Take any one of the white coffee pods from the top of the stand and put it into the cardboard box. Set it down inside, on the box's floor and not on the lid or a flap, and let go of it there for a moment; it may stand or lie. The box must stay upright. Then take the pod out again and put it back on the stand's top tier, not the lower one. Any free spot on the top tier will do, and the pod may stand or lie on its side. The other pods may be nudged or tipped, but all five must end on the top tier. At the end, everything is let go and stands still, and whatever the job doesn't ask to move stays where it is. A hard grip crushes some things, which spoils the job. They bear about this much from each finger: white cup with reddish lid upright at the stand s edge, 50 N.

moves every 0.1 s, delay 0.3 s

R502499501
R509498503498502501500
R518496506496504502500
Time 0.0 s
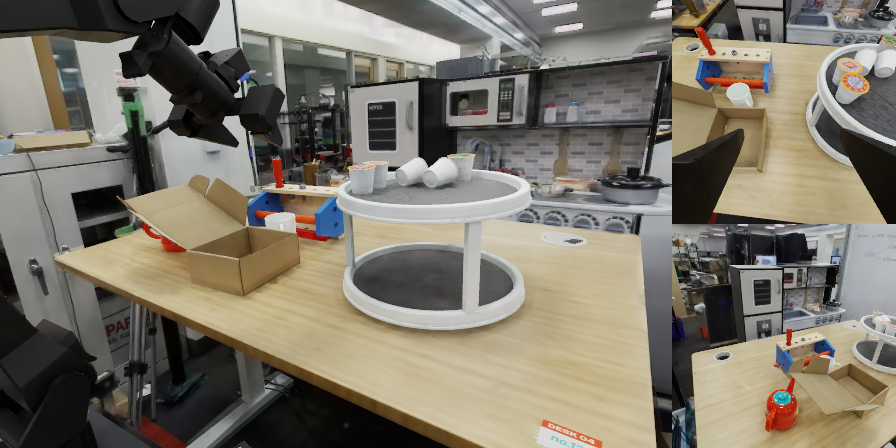C517 R470513406540564566586499449087

R527495509495506504500
R533497510493507505500
R539499510493508505500
R541503509492508506500
R543507507493509506500
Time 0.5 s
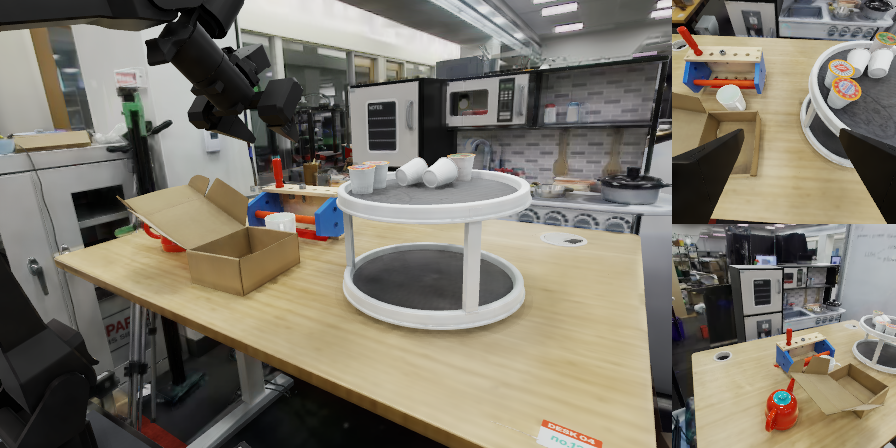C517 R480512410540570559583499444087

R542510504493509506500
R538513502493508506500
R532513499494506505500
R524511498496504504500
R514506499498503502500
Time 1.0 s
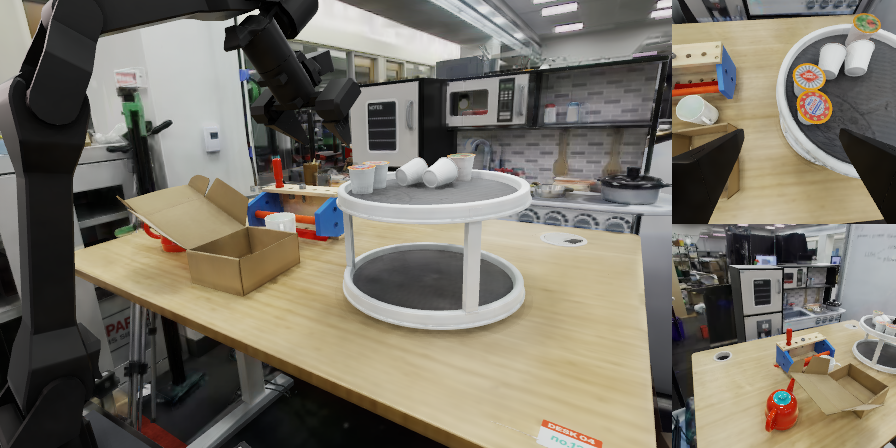C517 R501517413540581543574500433087

R505502500
hold
hold
hold
hold
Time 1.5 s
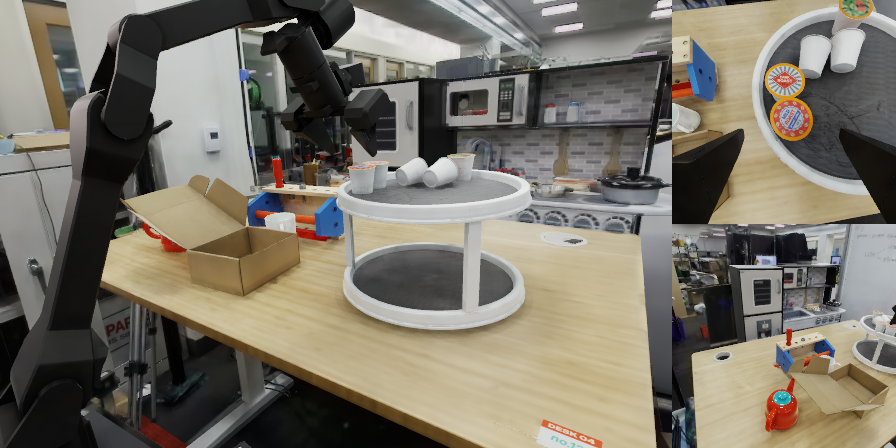C517 R507520413538584538571499430087

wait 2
R502502501500500500495
R504505502500500500495
R505507504500500500490
R506509505499500501490
R506509505499500501495
R506510505
R505510505
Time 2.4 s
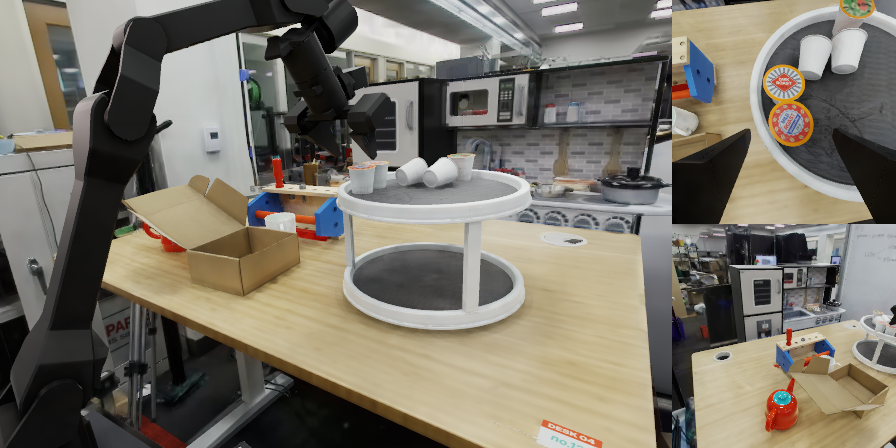C517 R509523414538584538571499430067

R505510505
R504508504
R503506503
R502504502
R501503501
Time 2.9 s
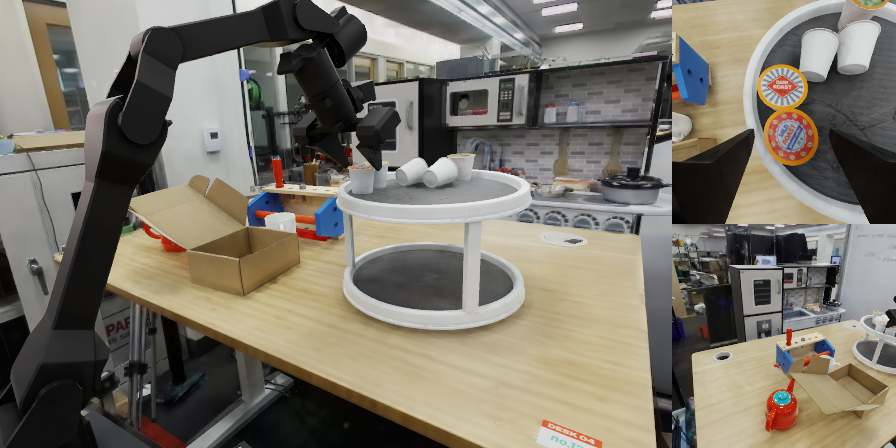C517 R511527416538585537571499429068

R500502500500500500495
R500500500500500500495
R500499500500500500490
R500499500500499500490
R500500500500500500490
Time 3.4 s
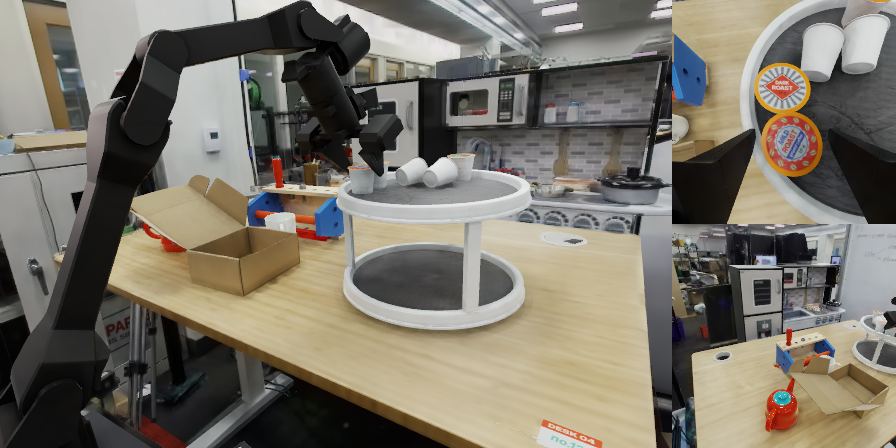C517 R512529417538585537571499429059

R500500500500500500490
R500500500500500500495
R500499500500500500490
R500500500500500500490
R500499500500500500495
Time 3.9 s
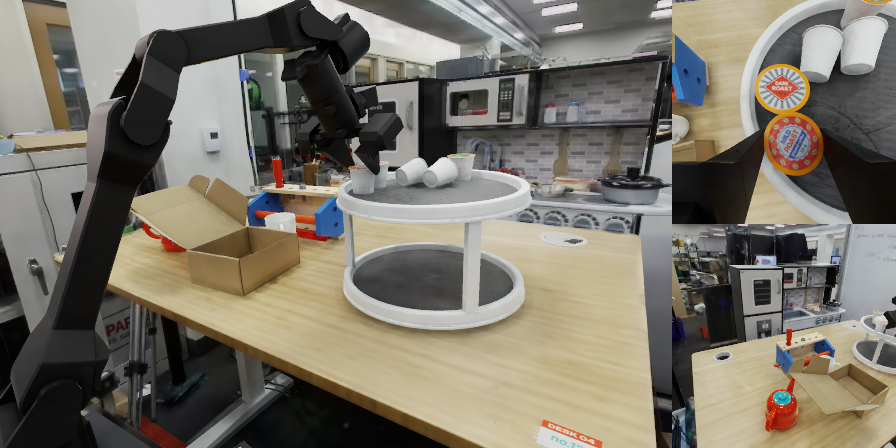C517 R512529417538585537571499429046

R500501500500500500490
R500500500500500500495
R500501500500500500495
R499497500500500500495
R499495499500499500505
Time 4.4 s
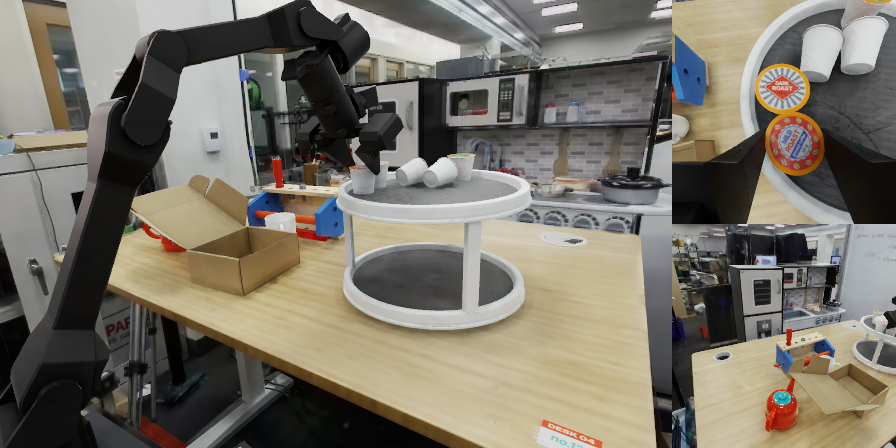C517 R512529417538585537571499429044

R497489500502498498500
R496487501502498498500
R495487502502498498500
R494486502503499498500
R493487502502499498500
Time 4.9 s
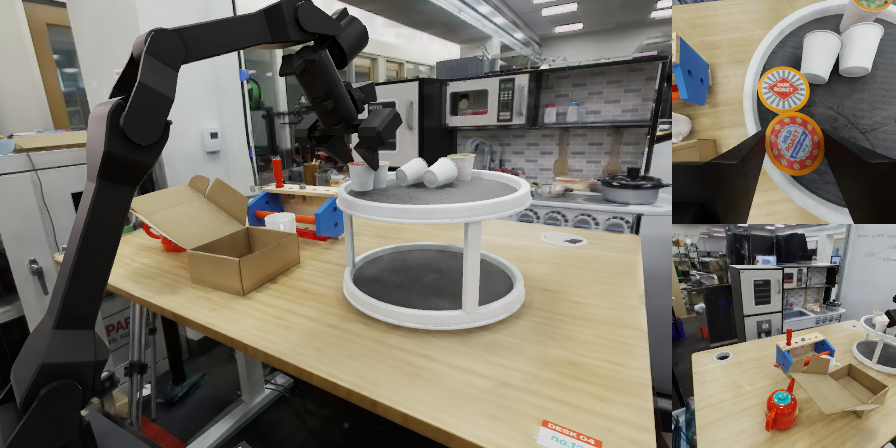C517 R512526417538584539572499430044

R491488503502498498500
R491488504502498498500
R491490504502498498500
R491489505503499498500
R491489504502499498500
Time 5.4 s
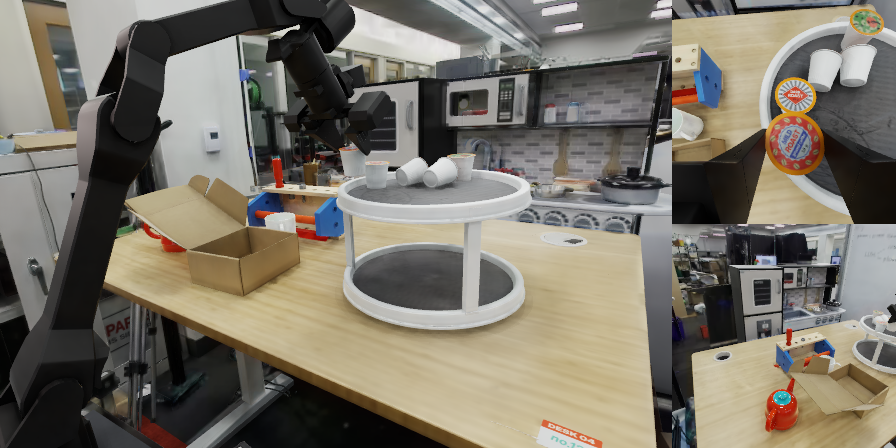C517 R508520418539581543574499433044

R495493502
R498497501
hold
hold
hold
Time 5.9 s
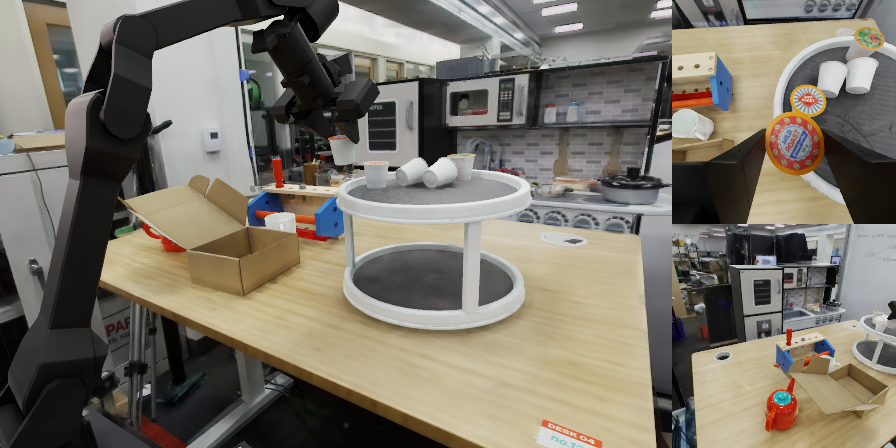C517 R504516420541579545575499434044

R495505505500498501500
R478516522498492502500
R455531540496486503500
R432545550495480504500
R417555549494478504500
R410556540493477503500
R413552527493479503500
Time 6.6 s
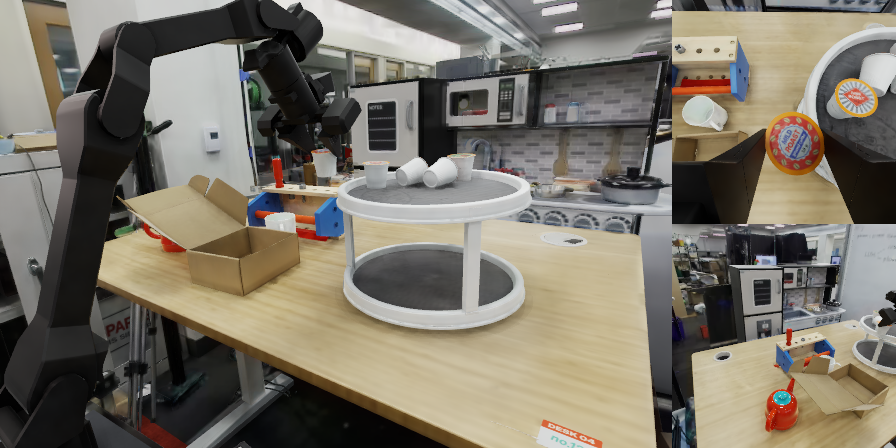C517 R488527433530583547585499448044

R429542514494483502500
R455526506497489501500
R482510502499496500500
R497502500
hold
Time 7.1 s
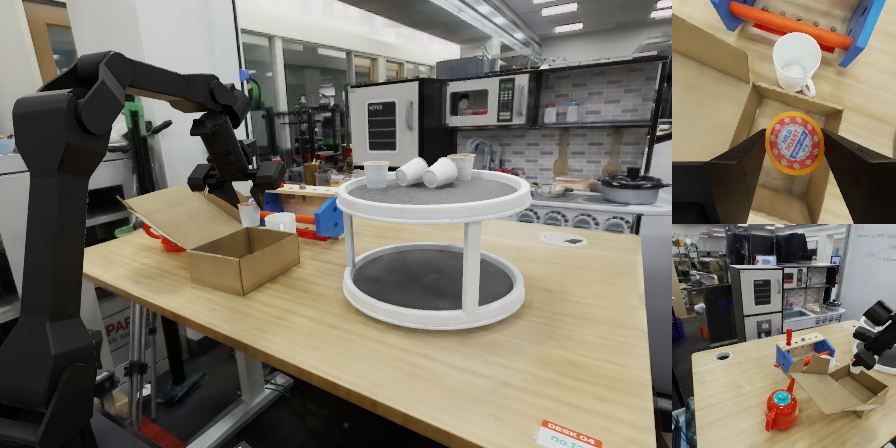C517 R450550445510589545598500478044

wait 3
R501503500
R501506500
R501511499
R501514499
R501514499
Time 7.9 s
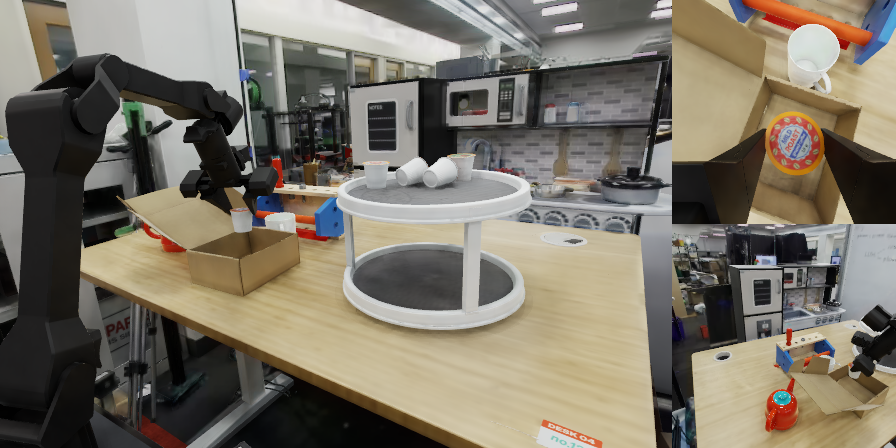C517 R449552445511589545598499478044

R501514499
R501514499
R500514500
R500509500
R500508500
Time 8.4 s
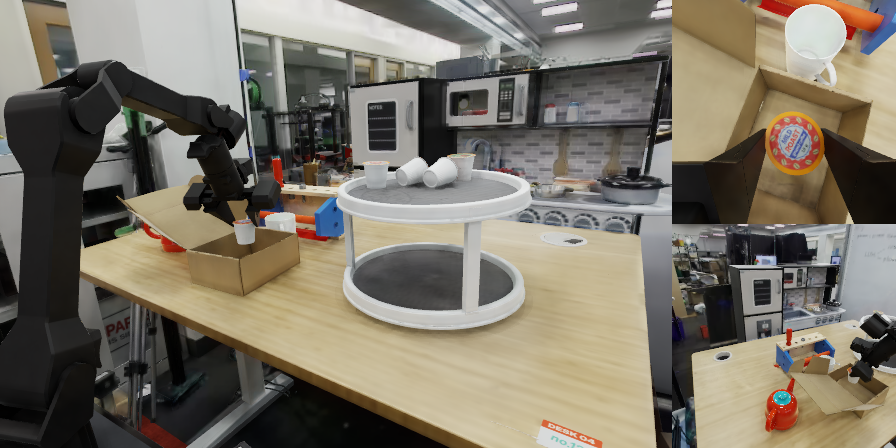C517 R450559445511589545597499478044

R500509500
R499510500
R500509500
R500508500
R500509500
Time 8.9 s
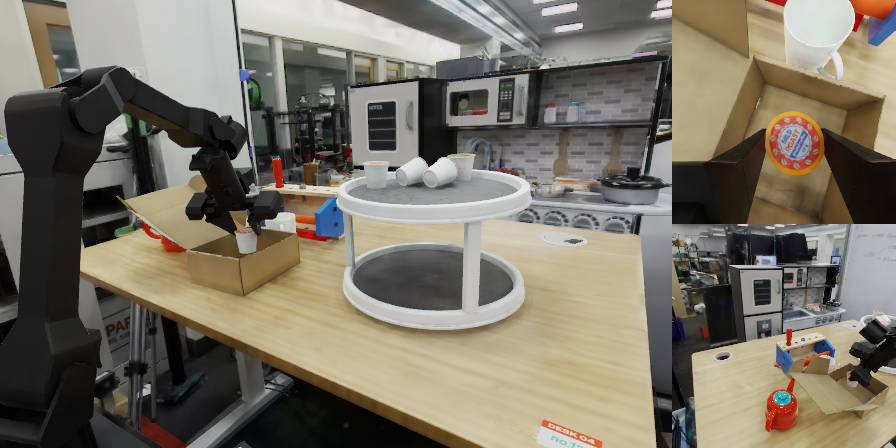C517 R450563445511588545597499478044

R500508500
R500507500
R499506500
R500506500
R500505500
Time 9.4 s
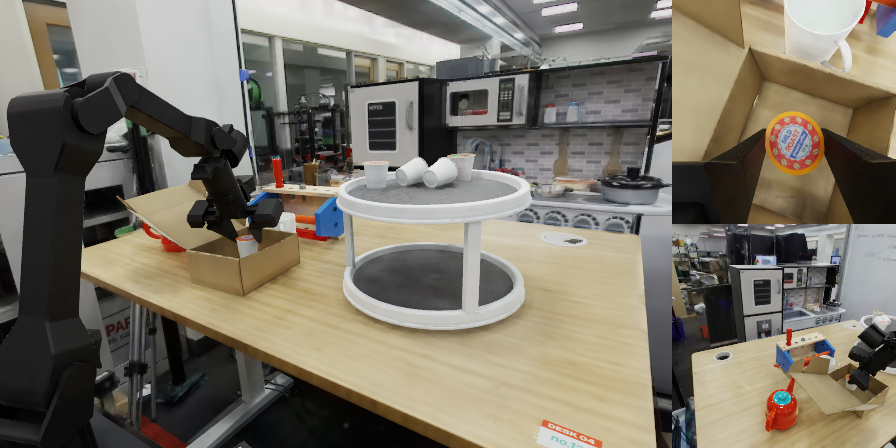C517 R450567445511588545597499478044

R500505500
R500505500
R499506500
R500506499
R500505499
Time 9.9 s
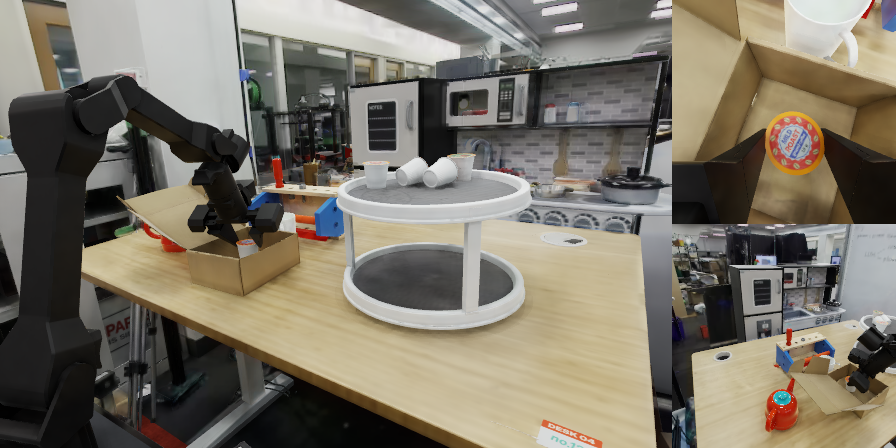C517 R450569445511588545597499478044

R500505500
R499506500
R500506500
R500504500
R500502500500500500522
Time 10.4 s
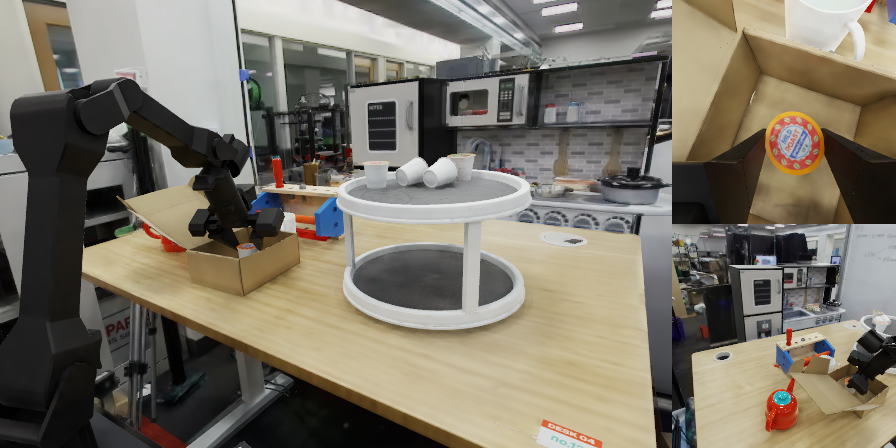C517 R450571444511588545597499478044

R500502500500500500522
R499501500500499500514
hold
hold
hold
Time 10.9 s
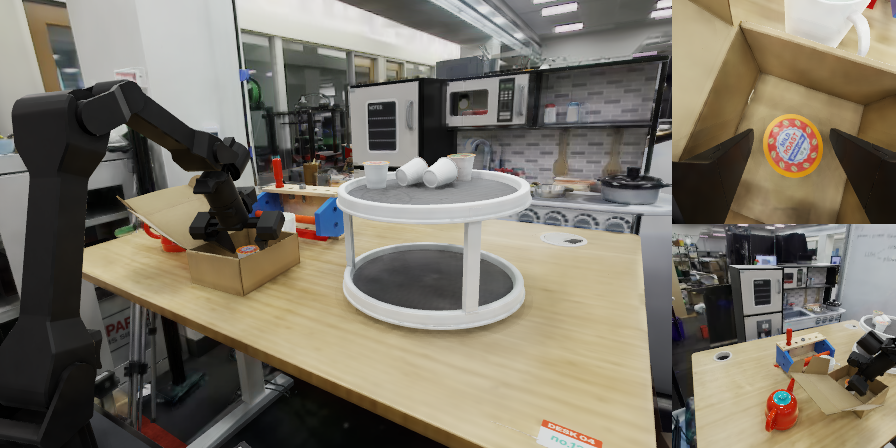C517 R450572445511588545598499478066

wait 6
R500500500500500500495
R501500499500500500495
R500500500500500500490
R500500500500500500490
R500499501500500500490
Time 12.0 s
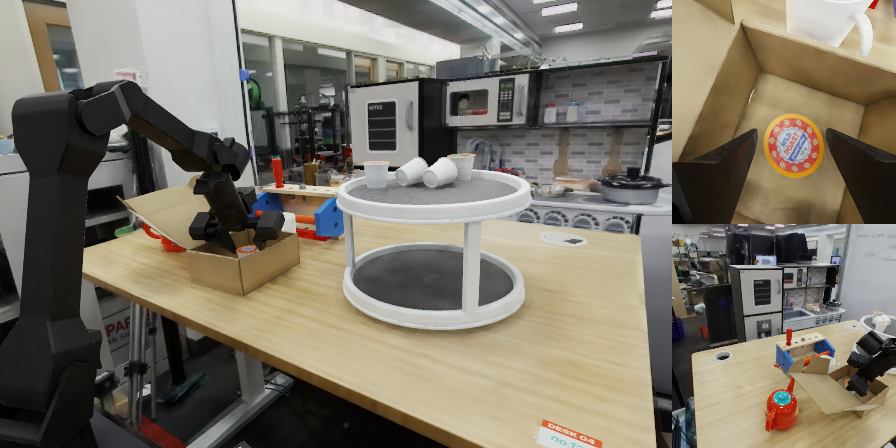C517 R450572444511588545598499479058

R500500500500500500490
R500500500500500500495
R500501499500500500490
R500500500500500500495
R500499500500500500495
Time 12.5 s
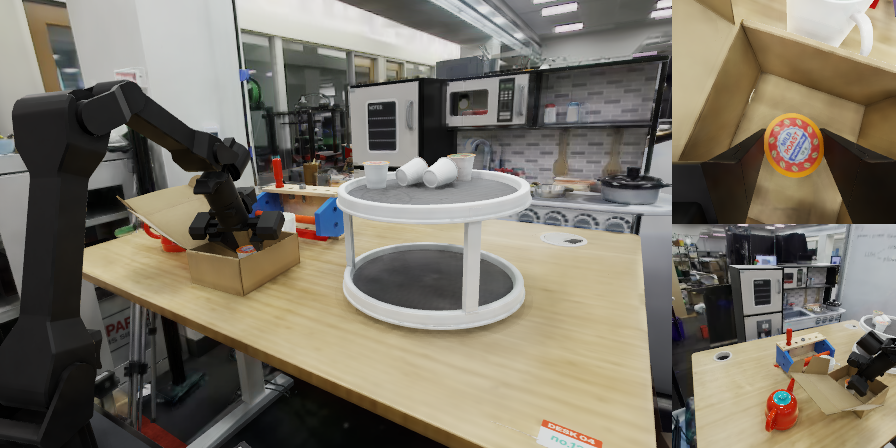C517 R450572444511589545598499479045

R500496500500500500495
R500494501500500500505
R500490501
R500486500
R500485500
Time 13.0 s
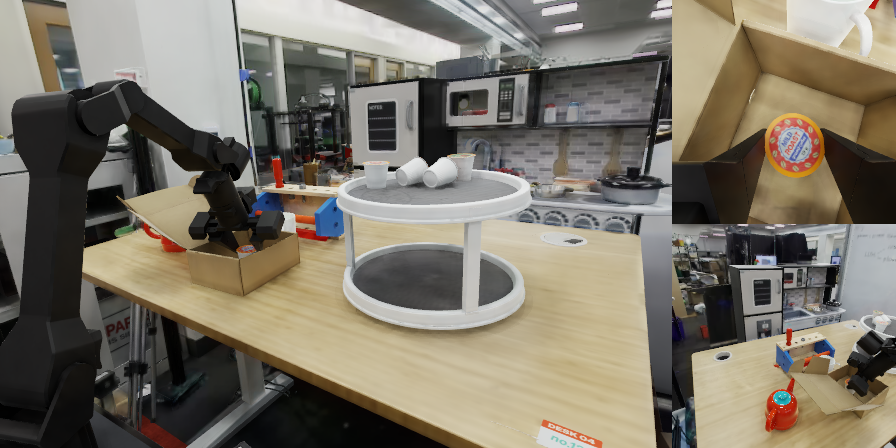C517 R450572444511589545598499479044

R500485500
R500485500
R500485500
R500485501
R500485500
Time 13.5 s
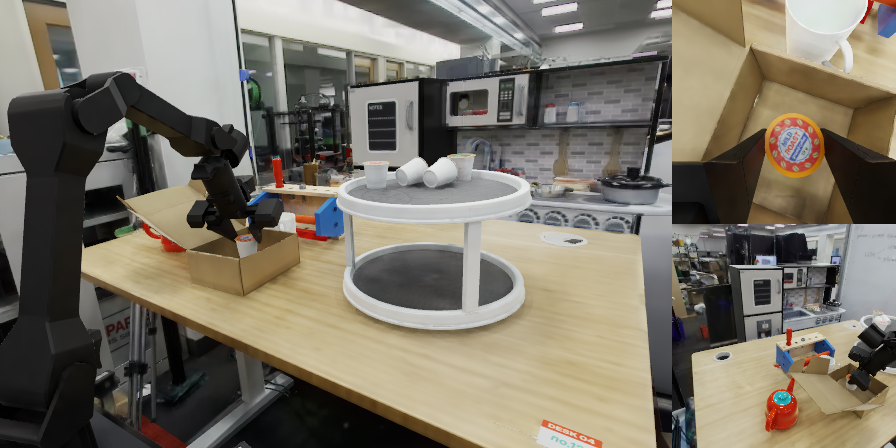C517 R450565445511589545598499479044

R500485500
R500485500
R500485500
R500485500
R500492500
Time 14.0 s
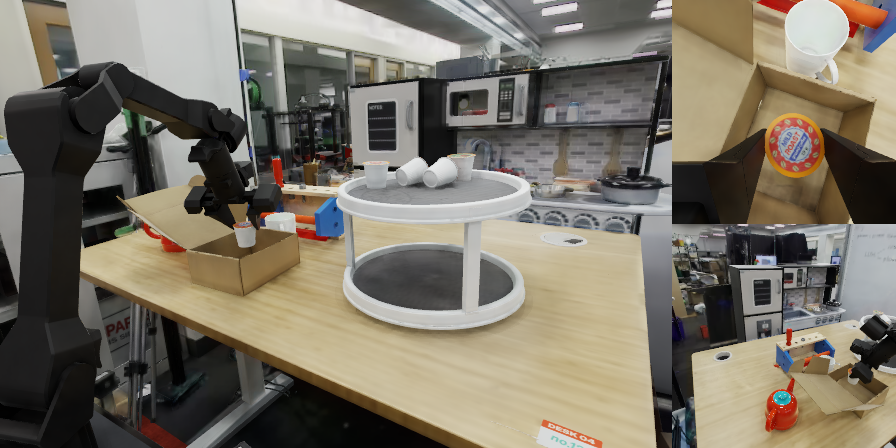C517 R450557445511589545598499479044

R500497500
hold
hold
R509494499501503500500
R533478495503508499500
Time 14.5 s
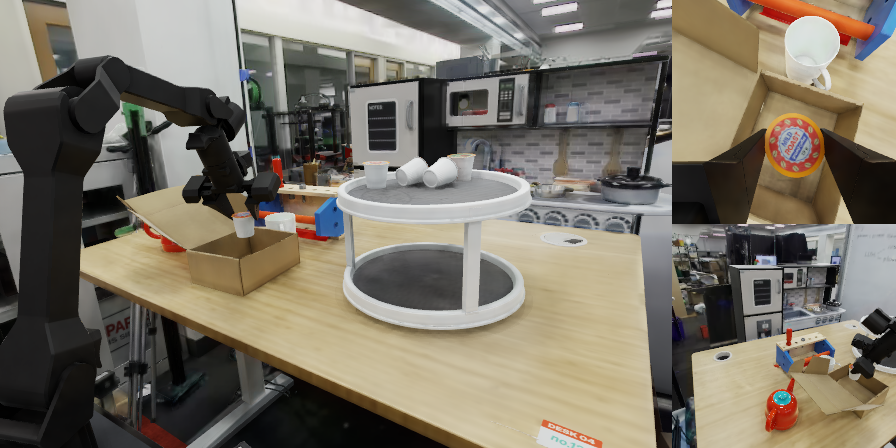C517 R450554445511589545598499479044

R563456486506516499500
R584440472507522498500
R592431455508525496500
R588431442508526495500
R573439436507524495500
R552451442505519496500
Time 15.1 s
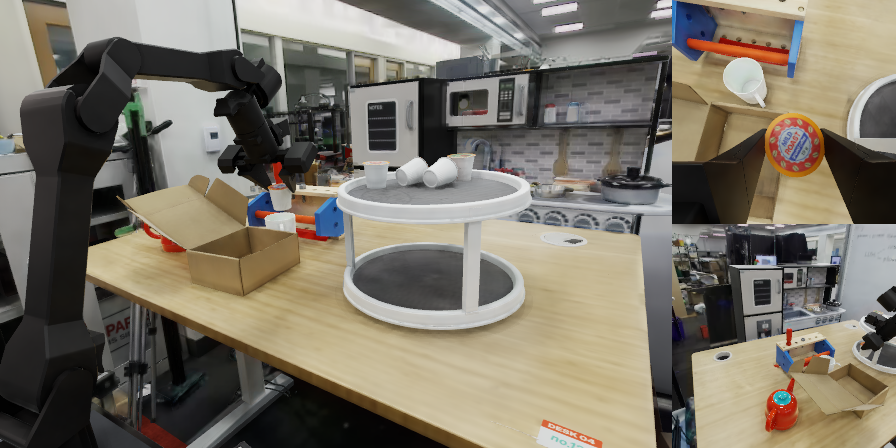C517 R482532435526584548588500452044

R529470461503512498500
R511487484501505499500
R502498498
hold
hold
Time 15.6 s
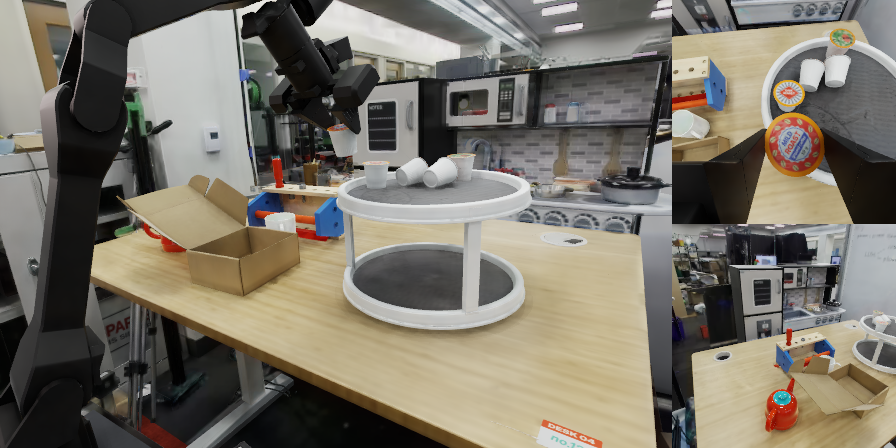C517 R505511412544578544571499430044

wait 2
R502503498
R504505497499501501500
R506508496498501503500
R508509495498502503500
R509510495498502502500
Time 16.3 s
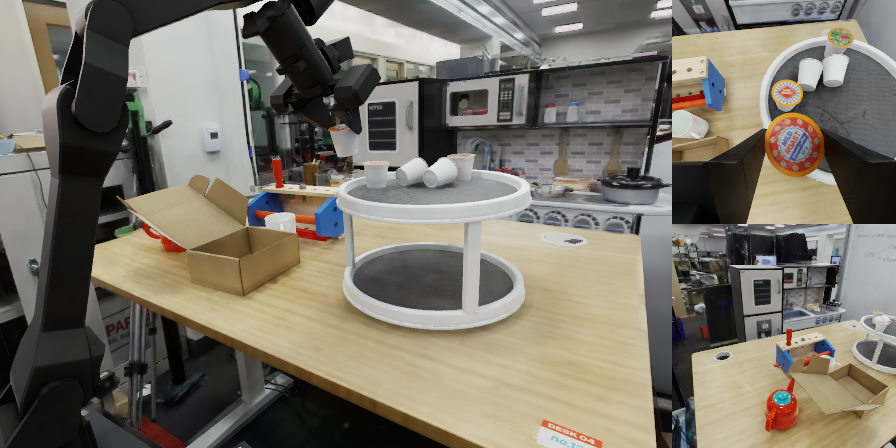C517 R506512412544578544571499429044

R508511495497501503500
R507511495497501503500
R507511496498502503500
R505507497
R504507498499501501500
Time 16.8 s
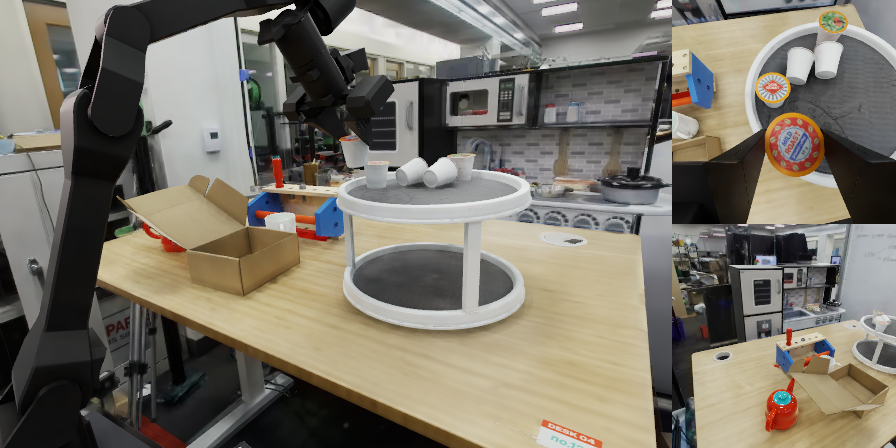C517 R510517409541583539569500427044

R504507497498501501500
R504507498
R504507498499501502500
R503508498498501502500
R503507498
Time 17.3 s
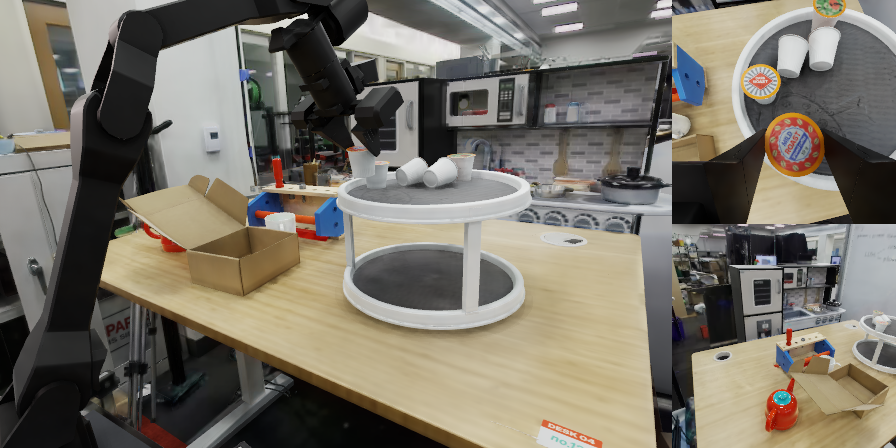C517 R512521407540584536567500426044

R502506498499501501500
R502505498
R502504499499501501500
R502506499
R501504499499500501500
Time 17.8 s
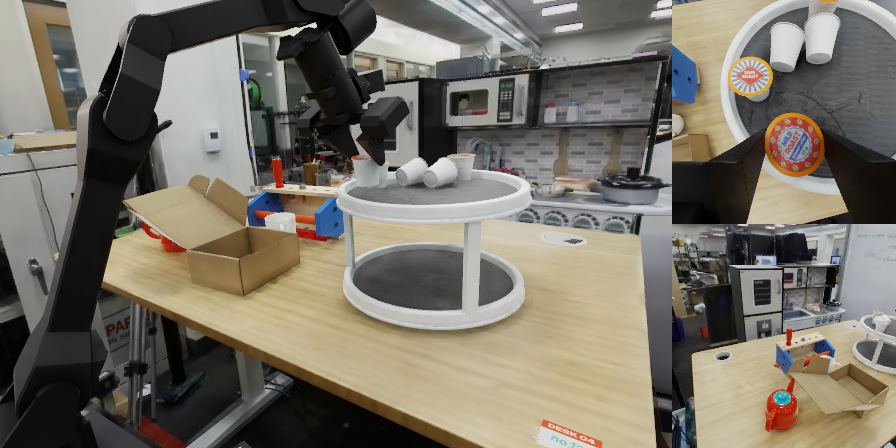C517 R514524406539586534566500425044

R501505499
R501503499499500501500
R501505499
R501504499499501501500
R500504500
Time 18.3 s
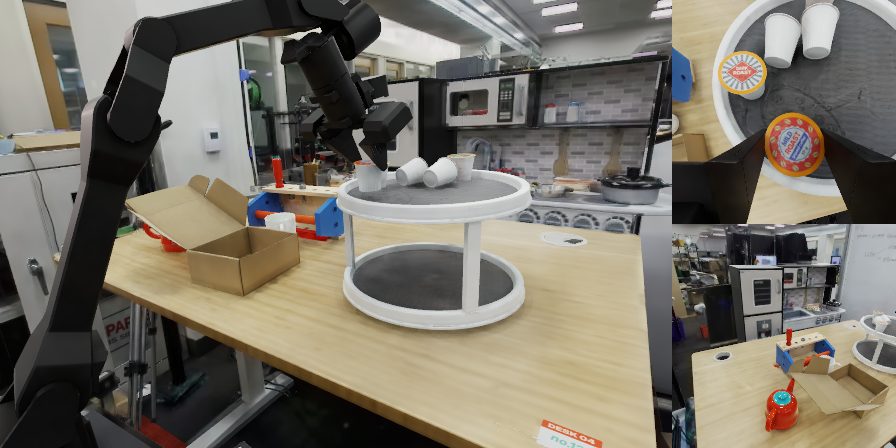C517 R515526406538587532565499424044

R501504500
R501505500499501501500
R501504499
R500502500
R500502500
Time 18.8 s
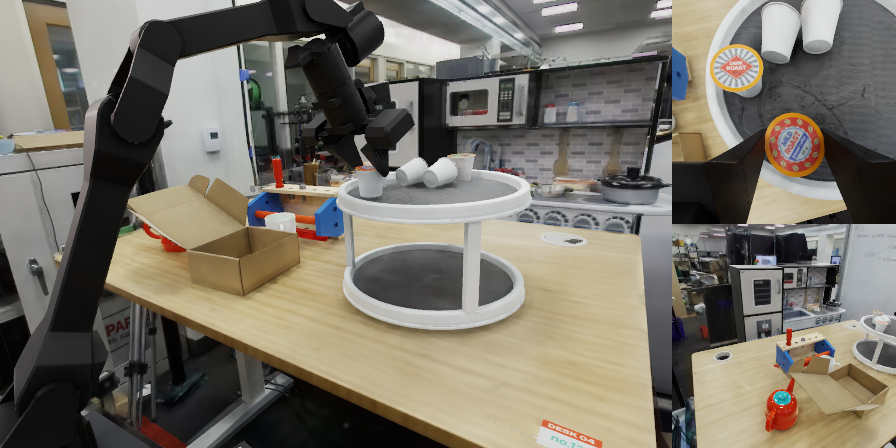C517 R515528406536588530565499424044

hold
hold
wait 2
R500500500500500501525
R500500500500500501525
R500500500500500500516
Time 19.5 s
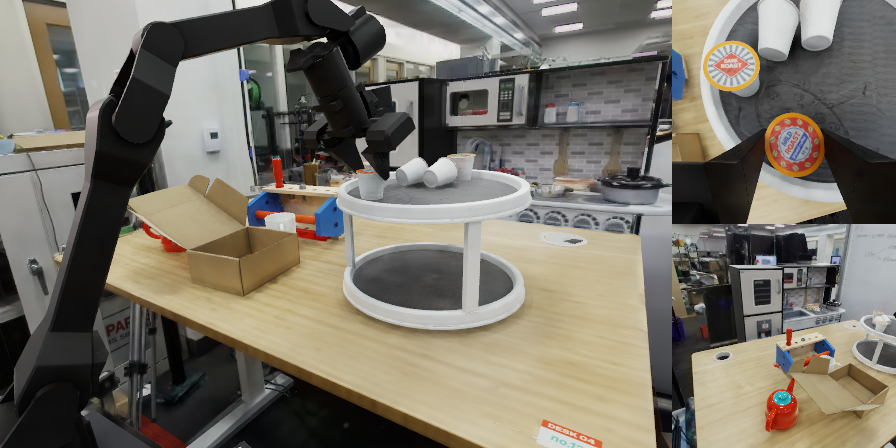C517 R515529405536588530565499424044

hold
hold
hold
hold
R499496499
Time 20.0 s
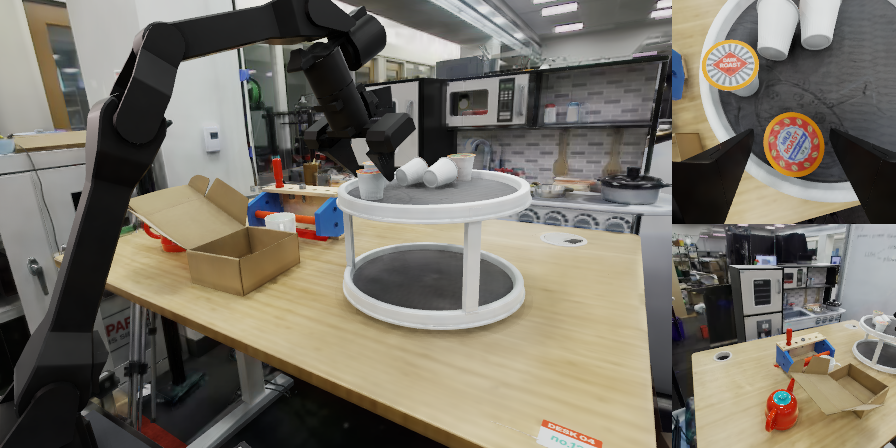C517 R515529405536589529564499424069

R498493498501500499500
R495490496
R495488495501500498500
R495487495502500498518
R494487495502500498518
R494488496501500499507
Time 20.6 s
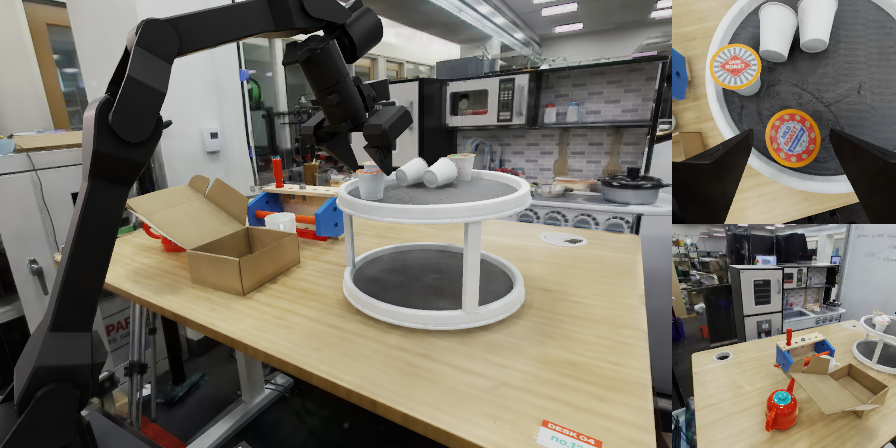C517 R514526404537588530564499424069

R494487496501500498500
R495487495
R495487495502500499500
R497493497
R499498499
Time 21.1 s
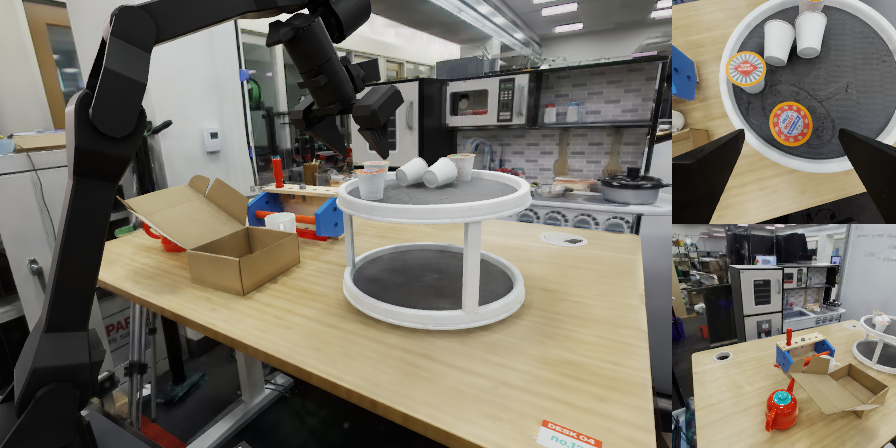C517 R511519402540586533565499424085

hold
hold
hold
hold
hold
